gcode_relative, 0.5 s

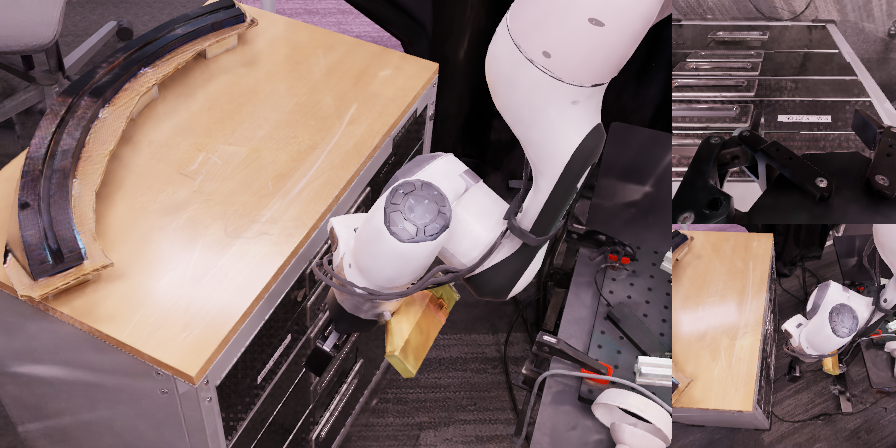R 474 246 -85, 33 -9 -94, 10 99 -6, 84. Camera 199 846 827, 28 -63 -72, -91 -41 0

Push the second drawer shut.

M2
